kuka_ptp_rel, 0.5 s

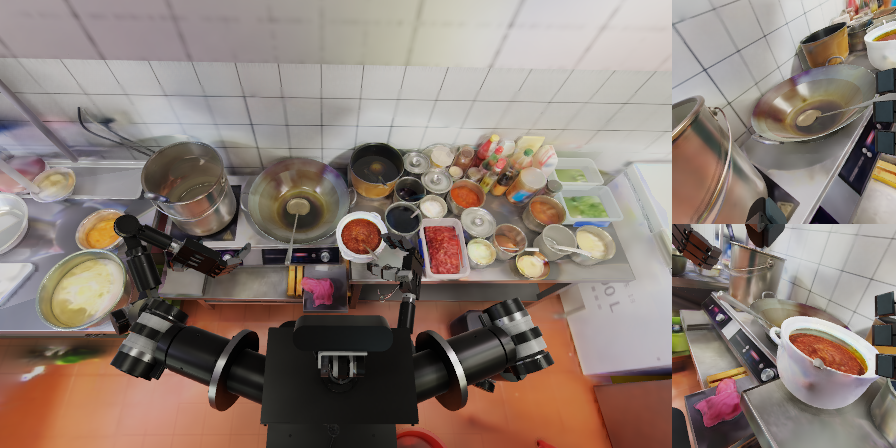R joints 90 -75 -137 -96 98 -79 -36, 341 -148 227, 22 87 -44, -70 46 55, 114, tips -112 -40 144, -161 -174 131, -136 -195 131, -109 -214 123. L joints -83 -42 -143 92 -99 -136 -28, 417 445 187, 92 0 -38, 0 -100 -1, 114, tips -112 41 144, -161 174 130, -136 197 130, -109 216 122. Camera -123 23 1367, 47 -2 -88, 0 -100 2

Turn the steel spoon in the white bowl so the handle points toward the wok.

R: PTP_REL {A1 -0.07, A2 -0.12, A3 -0.33, A4 0.61, A5 -0.29, A6 -0.26, A7 0.64}
